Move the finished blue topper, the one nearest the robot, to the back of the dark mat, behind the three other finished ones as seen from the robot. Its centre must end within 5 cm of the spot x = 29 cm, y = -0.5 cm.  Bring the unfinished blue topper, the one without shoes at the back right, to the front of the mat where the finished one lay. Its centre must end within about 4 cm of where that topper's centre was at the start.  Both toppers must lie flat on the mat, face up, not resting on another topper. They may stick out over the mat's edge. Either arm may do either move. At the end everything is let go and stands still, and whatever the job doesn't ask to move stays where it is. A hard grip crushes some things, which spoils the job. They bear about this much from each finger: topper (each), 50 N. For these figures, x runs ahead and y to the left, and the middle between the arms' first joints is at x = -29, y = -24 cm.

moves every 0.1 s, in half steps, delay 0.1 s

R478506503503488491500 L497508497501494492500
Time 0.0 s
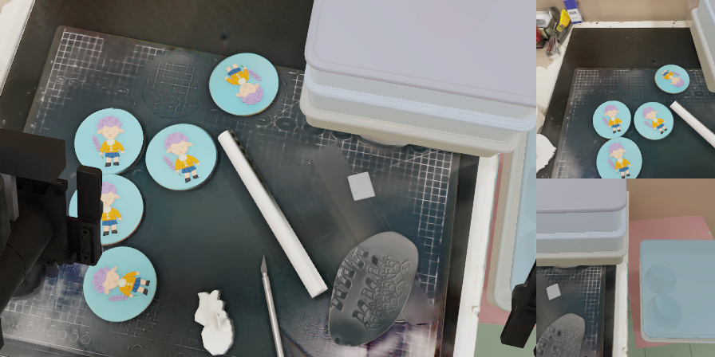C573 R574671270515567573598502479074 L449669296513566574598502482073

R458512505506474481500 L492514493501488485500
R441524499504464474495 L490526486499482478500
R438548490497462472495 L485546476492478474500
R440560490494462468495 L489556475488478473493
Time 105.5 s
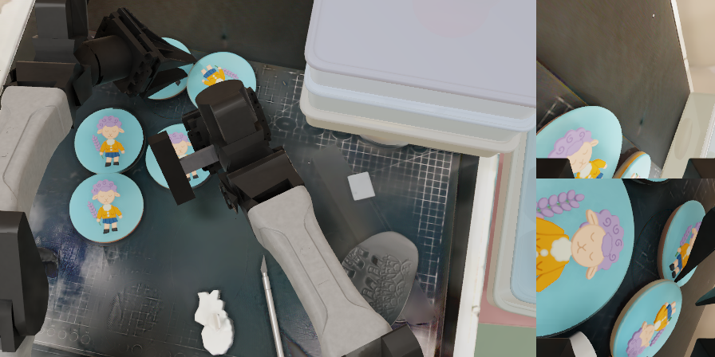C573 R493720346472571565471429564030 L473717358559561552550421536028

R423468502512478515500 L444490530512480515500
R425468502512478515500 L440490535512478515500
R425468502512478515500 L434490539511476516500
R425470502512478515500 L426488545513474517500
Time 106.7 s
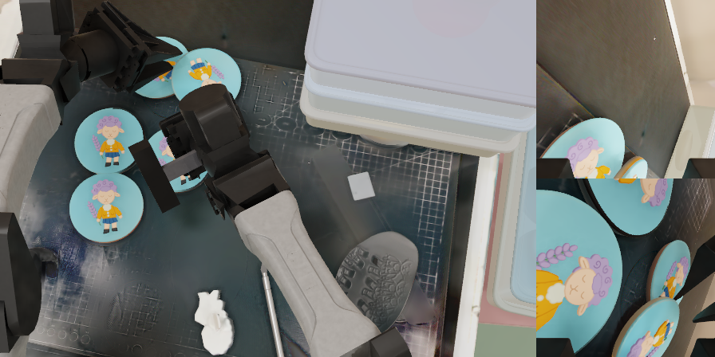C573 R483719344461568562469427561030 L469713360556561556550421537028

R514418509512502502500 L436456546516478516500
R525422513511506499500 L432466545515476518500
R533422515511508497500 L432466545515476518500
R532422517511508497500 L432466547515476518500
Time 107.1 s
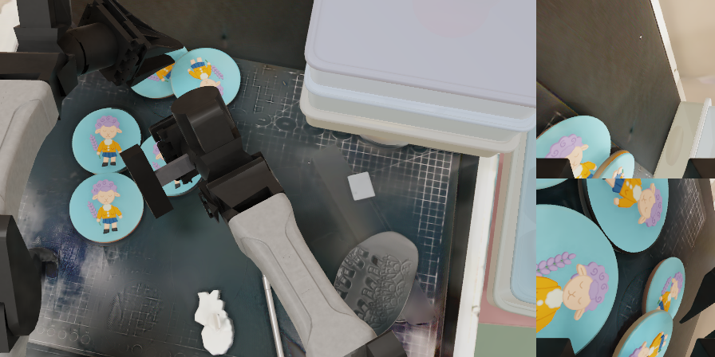C573 R480718343458569560468427561030 L470712361557560556549421536028

R532422519513508500500 L437466544515476518500
R529430520513508500500 L443474538511478516500
R520450515511506499500 L449486527508480513500
R521480513505506497500 L461496521504484512500
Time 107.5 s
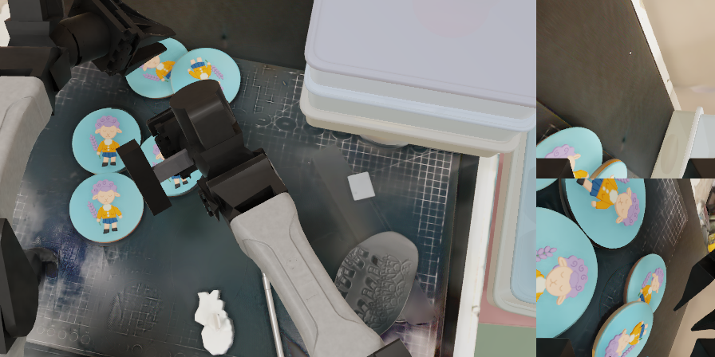C573 R480708344457565563469424557030 L465707364552559562550421534028

R518508508 L477502511501490509500
R515520505 L492508504500494506500
R508522501 L500506500
R501520498 L503506499
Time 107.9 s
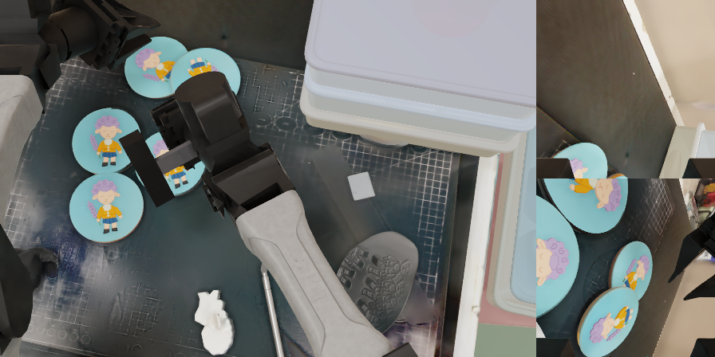C573 R483706345460564566470423556030 L462707366546561565552422536028

R497520497 L505504497
R497520497 L508502496
R496518499 L506502496
R496516499 L503504497
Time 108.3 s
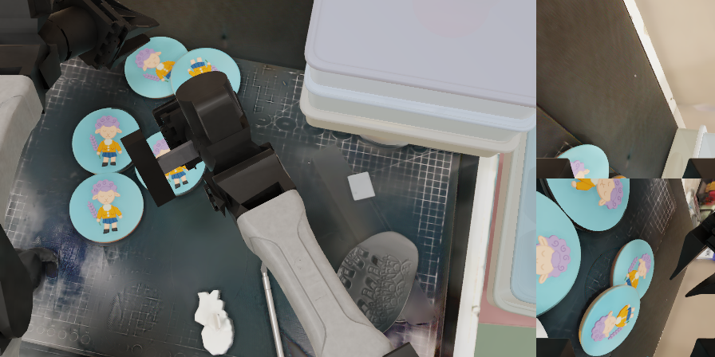C573 R483706345460564565469423557030 L461707367545561565552422536028

R496516499 L503504497
R497516497 L503504497
R497518497 L503504497
R497518497 L501504496
R497516497 L501504496
R499510497 L501504496
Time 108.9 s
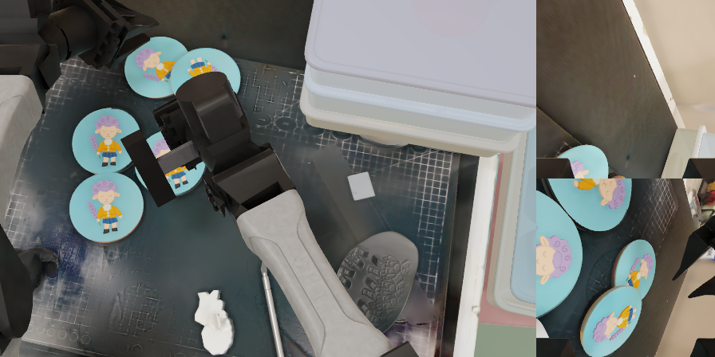C573 R483708345460565565469424557030 L461707367545561565552422536028

L501504496
L501504498
hold
hold
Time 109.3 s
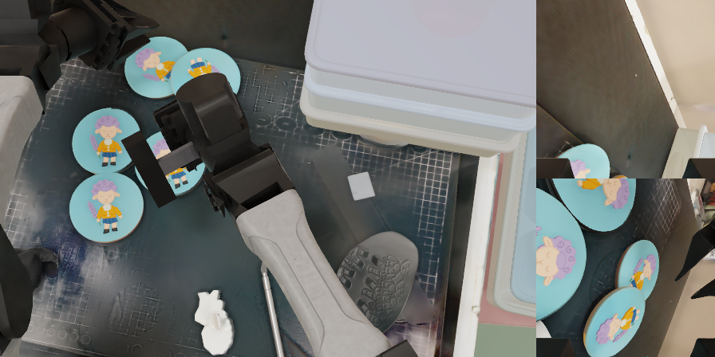C573 R483708345460565565469424557030 L462708366546561565552422536028

hold
R518494479 L506504475497502495500
R535490459 L510506451494502492500
R547480442498488499500 L512506432489502488500
R549444449506476502500 L515502431489502488500
R548420459511464504500 L515500431490500486500
